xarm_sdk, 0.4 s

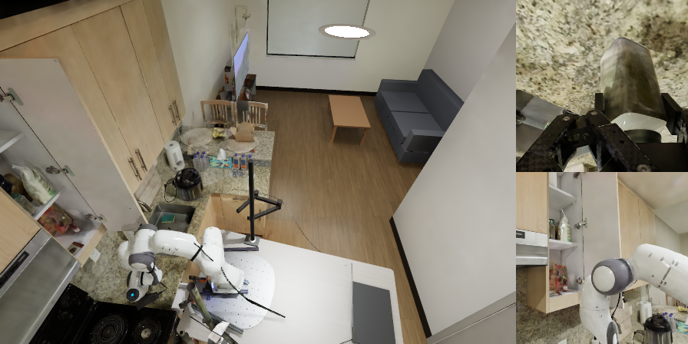R 511 83 134, 31 -45 -84, 72 69 -10, 55. Camera -386 570 1858, 17 -70 -69, -97 -23 0
arm.set_servo_cartesian([511.4, 83.4, 134.4, -173.2, 32.2, 137.1])
arm.set_gripper_position(536)

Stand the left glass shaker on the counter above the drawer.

arm.set_servo_cartesian([578.3, 86.6, 111.4, -178.9, 34.8, 132.4])
arm.set_gripper_position(155)
